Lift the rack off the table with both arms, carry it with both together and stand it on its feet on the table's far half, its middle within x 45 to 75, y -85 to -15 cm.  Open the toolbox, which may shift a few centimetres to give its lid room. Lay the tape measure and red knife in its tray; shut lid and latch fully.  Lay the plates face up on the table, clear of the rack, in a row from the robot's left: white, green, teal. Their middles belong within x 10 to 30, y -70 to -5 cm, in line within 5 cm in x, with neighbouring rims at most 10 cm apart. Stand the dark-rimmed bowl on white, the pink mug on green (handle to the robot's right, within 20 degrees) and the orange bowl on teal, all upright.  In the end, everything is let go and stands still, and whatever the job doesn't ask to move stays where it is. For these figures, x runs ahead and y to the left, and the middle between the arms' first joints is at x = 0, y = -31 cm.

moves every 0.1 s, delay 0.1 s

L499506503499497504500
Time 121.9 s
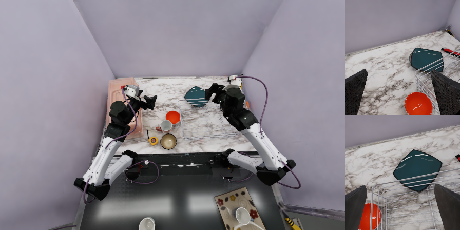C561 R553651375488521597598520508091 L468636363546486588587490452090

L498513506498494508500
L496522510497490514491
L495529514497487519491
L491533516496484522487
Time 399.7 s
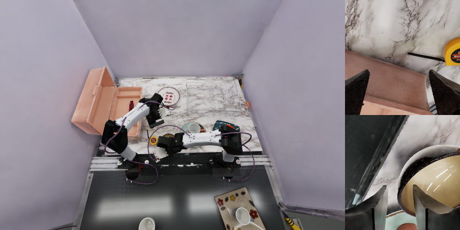C561 R500733311476597503439483578033 L467717357512598515538509408084

R500500499500500500485
R500500500500500500489
hold
hold
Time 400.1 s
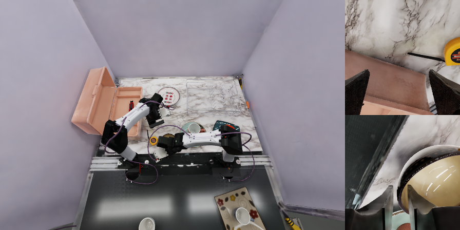C561 R500733311476597503439483578018 L467717357512598515538509408084

hold
R500500500500500500482
R500500500500500500482
R500500499500500500490
R501501499499500500494
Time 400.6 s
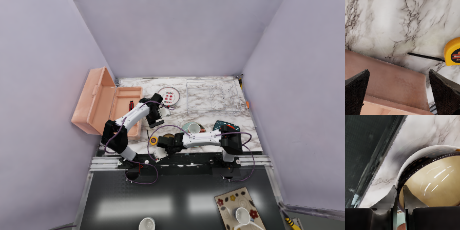C561 R500733312476597504440482578007 L467717357512598515538509408084

R501501499499500500494
R501500499499500500494
hold
R501501499
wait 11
R501493499
R501485499
R501478499
R501470499
R500458499
R498447501
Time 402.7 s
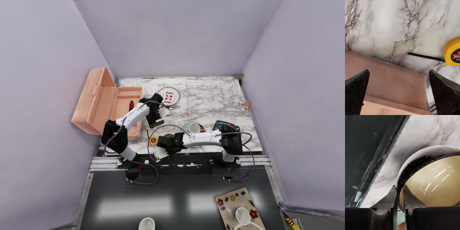C561 R502732310480598500439487578007 L467717357512598515538509408084

R493437505503500504494
R490431507504500506494
R492429507505500507494
R497430507505501506494
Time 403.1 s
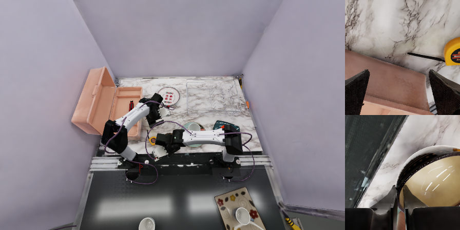C561 R501722310482598499439490578007 L467717357512598515538509408084

R505430509505504505494
R512429511505506505494
R520430514505510505494
R527431517506513505494
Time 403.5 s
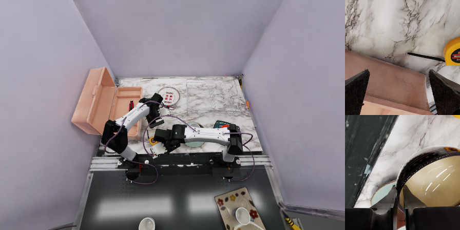C561 R502707310481598499442490581007 L467717357512598515538509408084

R535440520506517505494
R541448521507519505494
R546460524507522504494
R549469525508524504494
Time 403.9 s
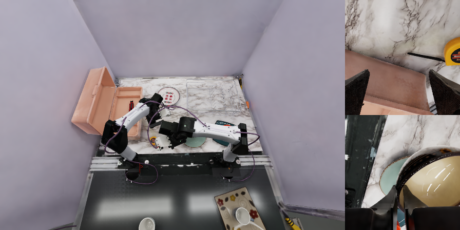C561 R511696314480598501456490589007 L467717357512598515538509408084

R537478520507518502494
R537484519507518501494
R536485520508519502494
R529486518508515502494
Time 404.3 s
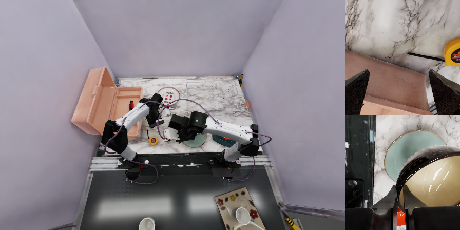C561 R523695317483598504473491596007 L467717357512598515538509408084

R534483522509517503494
R535481523509518504494
R529485520508515503494
R534484521509517502494
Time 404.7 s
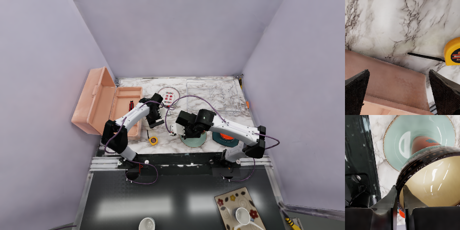C561 R531694320483598507488490599007 L467717357512598515538509408084

R537485521509518501494
R531487518508514501494
R537487520508516500494 L501501488498500500500
R539487520508517500494 L502502476497500500500
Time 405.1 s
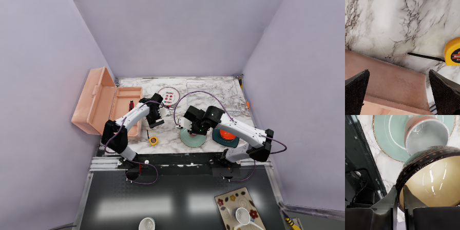C561 R540694324484598511505490599007 L467717357512598515538509408084

R531488517508514500494 L501502477497500500500
R533491517508514499494 L501504465495499501500
R531494515508512499494 L502506459494498501500
R531497516507512499494 L502508455492498501500
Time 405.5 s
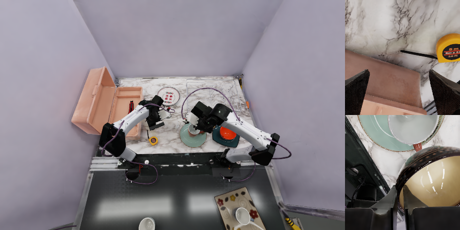C561 R548694327487598513520489597007 L468716352513598514537509407084

R528497517508512499494 L501507455492498501500
R521495516509509500494 L500506460493496501500
R516495515509506500494 L500507463493496501500
R513494516509505500494 L500507466493497501500
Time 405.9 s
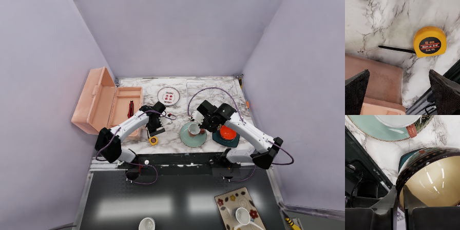C561 R556697329490599513532490594007 L470717341512599511536506407084

R510492515510504501494 L499506473494497501500
R506490514510502501494 L499506477494497500500
R504489512510500500494 L498506479495497500500
R503487512509499500494 L498506480495498501500
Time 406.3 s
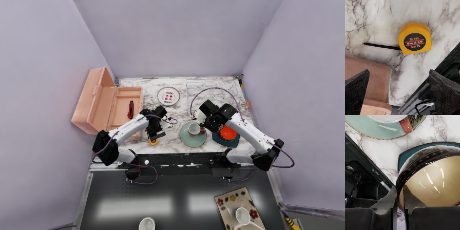C561 R558698330491599514537490592007 L471717335512599509537503407084

R503488512509499500494 L498506481495498501500
R503488512509499500494 L499505481495499501500
R502488511509499500494 L498506482495498501500
R502488511508499500494 L498506483495499501500
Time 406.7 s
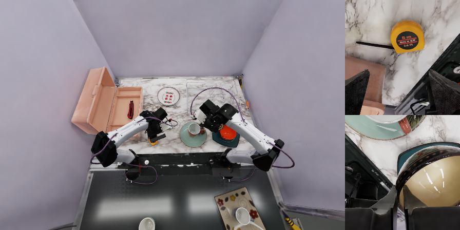C561 R559698330490598516537489592007 L471717331512599507537502407084

R502489509507499500494 L498505486495498501500
R500491507505499500494 L497505489495499501500
R499493506504500501494 L497505490496499501500
R499495503 L497505491496499501500
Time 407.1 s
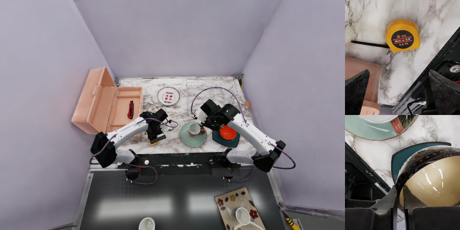C561 R559696332491597521536484592007 L471718330512599507538502407085

R499498501 L497505491496499501500
L498504493497499501500
L499503495
L500501497
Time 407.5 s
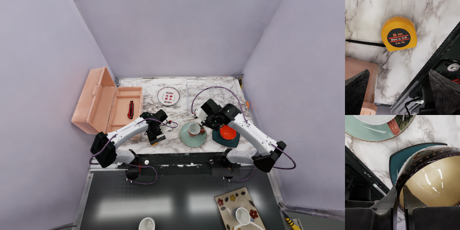C561 R559695333490597522536483592007 L470719328512599504539500408084

hold
hold
hold
hold
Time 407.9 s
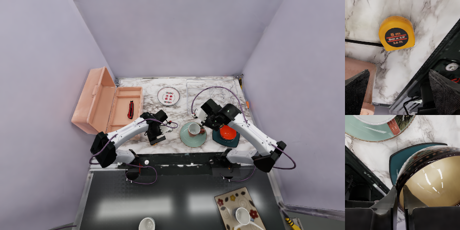C561 R559695333490597522536483592007 L470719327511599504539499408085

L502508503500502500500
L504515505500504500500
L506523507500505500500
L509527511501506499500
L510525512501506499500
L510522512502505498500
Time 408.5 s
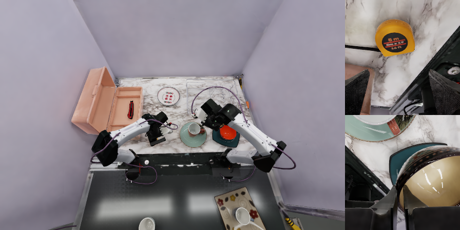C561 R559695333490597522536483592007 L470725327509600501537497407085

L509518511502504498500
L507518509502504498500
L506519508502503498500
L505520507502503498500
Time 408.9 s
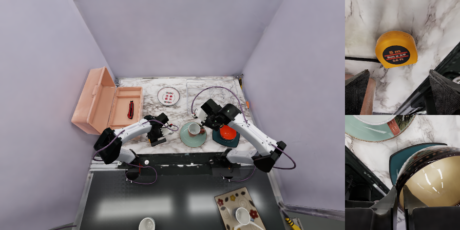C561 R559695333490597522536483592007 L471729328510599502536498407084

L506515507502503498500
L506514508502503498500
L506512508502503498500
L505514507
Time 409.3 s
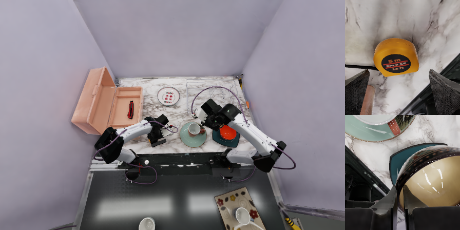C561 R559695333490597522536483592007 L471733328511599502535498406084

L504511506
L504511506
L504511506
L504513506
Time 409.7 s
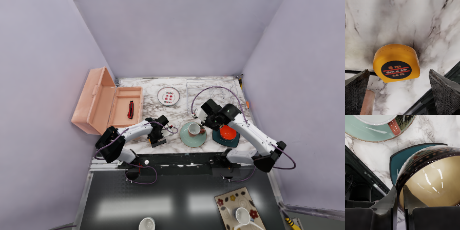C561 R559695333490597522536483592007 L471735328511599502535498406085

L504511505
L504508506
L504505506
L503505505
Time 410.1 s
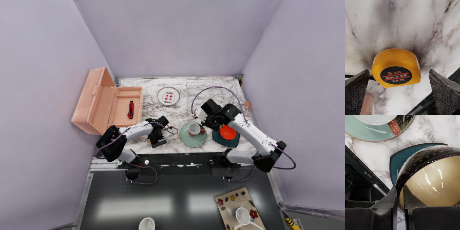C561 R559695333490597522536483592007 L471737328512599503535498406085

L503504505
L503504505
L502504504
L502503503
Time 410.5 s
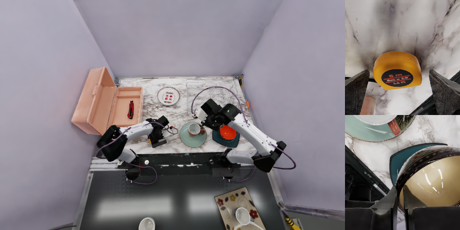C561 R559695333490597522536483592007 L472738329512599503534498406085

L501501502
hold
hold
hold
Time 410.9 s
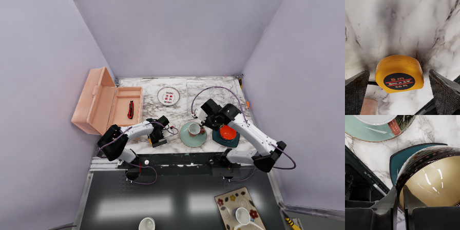C561 R559695333490597522536483592007 L473738329512599503532499405085

hold
L500500499499499501489
L500501499499499501489
L500501499499499501480
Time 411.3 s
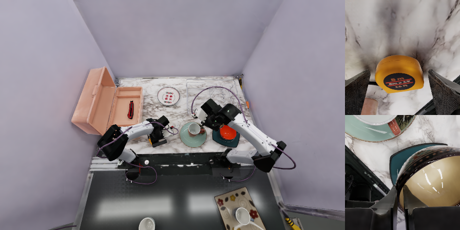C561 R559695333490597522536483592007 L472738329512599503532499405079

L500500500500499500487
L500499500500499500491
hold
hold
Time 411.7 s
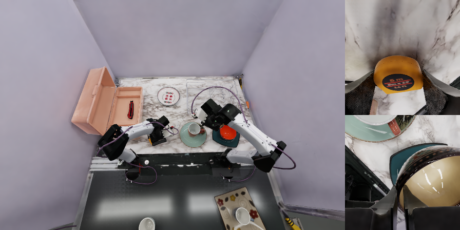C561 R559695333490597522536483592007 L472739329512599503532499405063

hold
L500499500500499500487
L500499500500499500487
L500499500500499500488
L500499500500500500489
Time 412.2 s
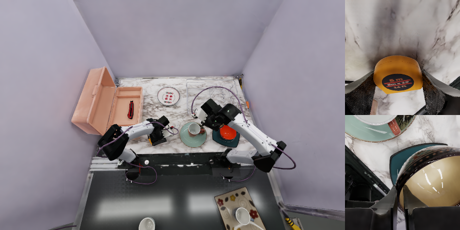C561 R559695333490597522536483592007 L472739329512599503532499405062

L500499500500500500489
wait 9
L501490501
L501480501
L501468501
L502458502
L501450501
L498446498
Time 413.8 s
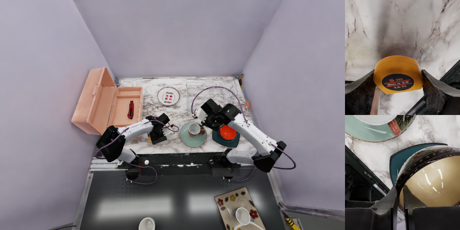C561 R559695333490597522536483592007 L474729331513599504533499406062

L495444496
L494443494
L488447502498502502490
L483450510498503503490
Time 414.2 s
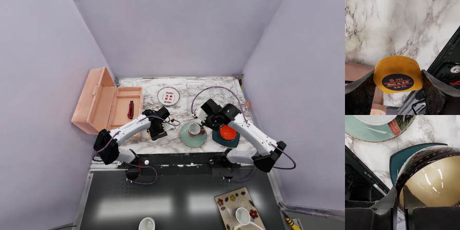C561 R559695333490597522536483592007 L475712332514599504533500406062

L476462521498506504490
L471474529498508505490
L474487526497510505490
L473492527497512504490
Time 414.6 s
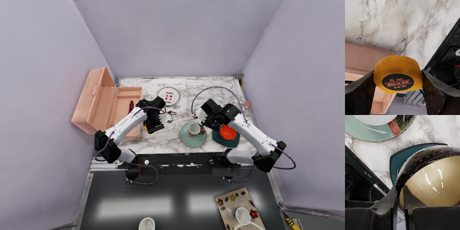C561 R559695333490597522536483592007 L468702340513599504532500405062

L473491530498513503490
L475491529499512502490
L473493531499513502490
L471496529499514501490
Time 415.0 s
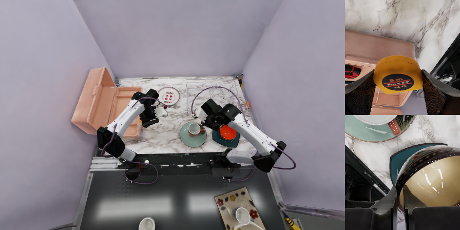C561 R559695333490597522536483592007 L462700347511599503527499404062

L472497527499513501490
L468498527499512501490
L467498527499513501490
L470499524499512500490
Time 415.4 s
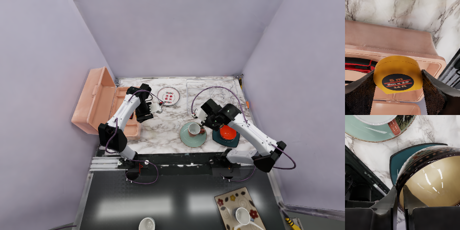C561 R559695333490597522536483592007 L453699355511599501520499402062

L466500523500512500490
L465501522499513500490
L467500519499512500490
L464501520499512500490
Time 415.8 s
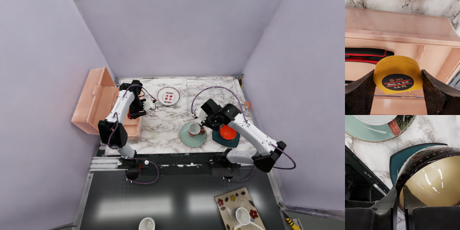C561 R559695333490597522536483592007 L442699362511599500514498401062

L463503518499513500490
L465503515499512499490
L468504512500511499490
L472504509500511499490
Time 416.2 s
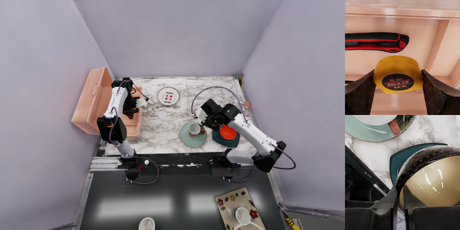C561 R559695333490597522536483592007 L429700367512599499507498400062

L473504509500510499490
L472504510500510499490
L472505510500509499490
L474506507500509499490
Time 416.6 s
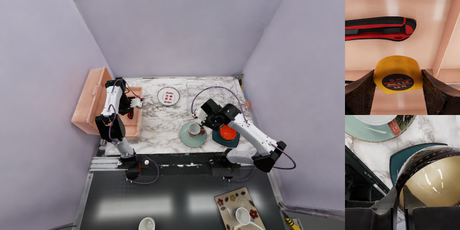C561 R559695333490597522536483592007 L422702368512599498502498400062

L475507506500508499490
L476507507500508499490
L481509507501507500490
L487510507501506500490
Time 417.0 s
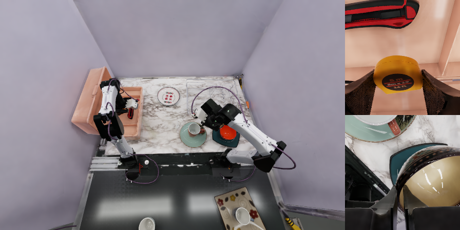C561 R559695333490597522536483592007 L414704369513599496498496400062

L491511506502505500490
L493514504501504500490
L493521502
L494525500
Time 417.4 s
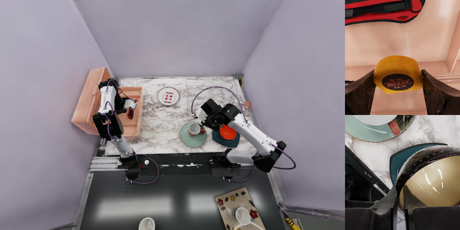C561 R559695333490597522536483592007 L412705370513599498495498400062

L496526501
L496525501
L496522502
L496521502
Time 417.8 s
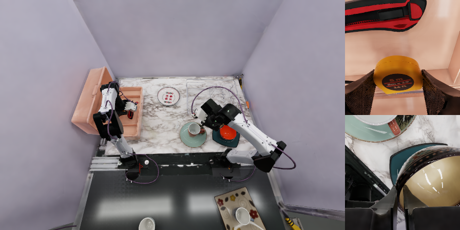C561 R559695333490597522536483592007 L412712369513599497495497400062

L496516502
L496515501
L496515501
L497515499
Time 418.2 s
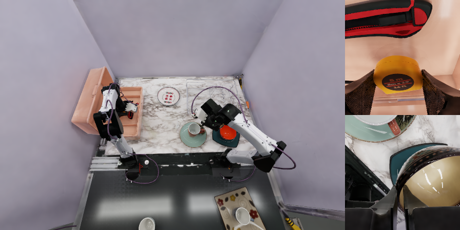C561 R559695333490597522536483592007 L412715370513599498495499400062

L497516499
L497516499
L497516499
L497514499
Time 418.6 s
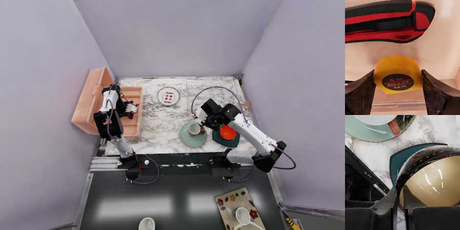C561 R559695333490597522536483592007 L412717370513599498495499400062

L497512498
L497510498
L497509497
L497509497
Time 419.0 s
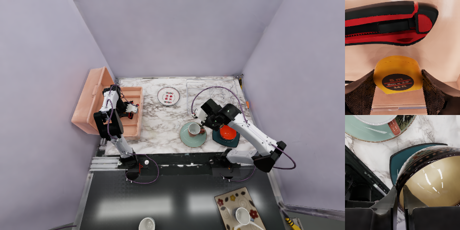C561 R559695333490597522536483592007 L412718371513599499494500400062

L497509497
L498508497
L499505498
hold
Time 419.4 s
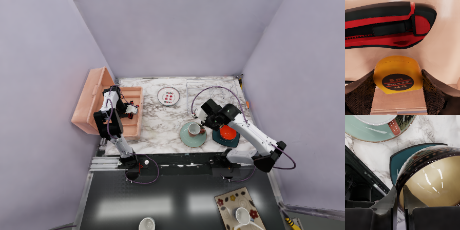C561 R559695333490597522536483592007 L411720370513599497494498400062

hold
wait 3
L500500500
L500501500
L500501500500500500514
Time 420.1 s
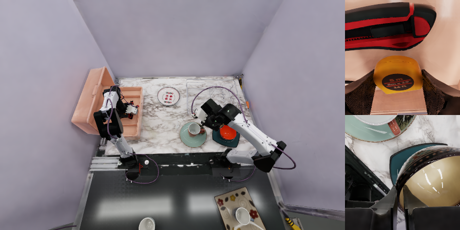C561 R559695333490597522536483592007 L411720370513599497493498400062

L499501500500500500505
hold
L500501500500500500495
hold
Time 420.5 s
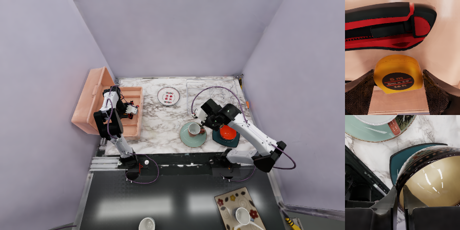C561 R559695333490597522536483592007 L411720370513599497493498400067

hold
hold
L500500499499500500514
L500500499499500500514
L500500500500500500510
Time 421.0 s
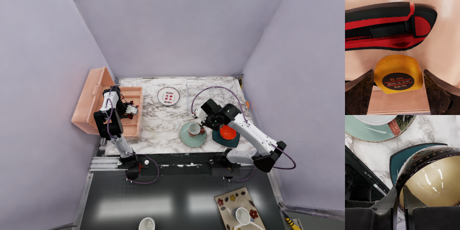C561 R559695333490597522536483592007 L411720370513599497493498400074

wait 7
L500491499
L500483499
L500474499
L500466501
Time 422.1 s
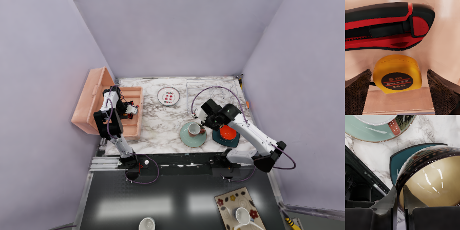C561 R559695333490597522536483592007 L411719369514599496493497400079

L500458501
L501454499501500500500
L512455500505501499495
L523458502508503498495
